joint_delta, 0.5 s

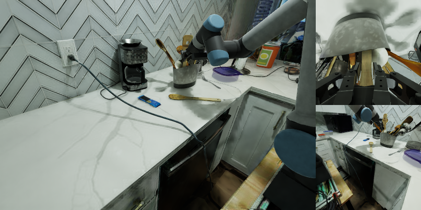R joints -199 -70 113 -178 -92 182, 681 -100 198, 66 -27 -71, 37 93 0, 24. Camera 76 604 456, 65 -54 -54, -62 -78 3

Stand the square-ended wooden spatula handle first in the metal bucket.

R500500500500500500524
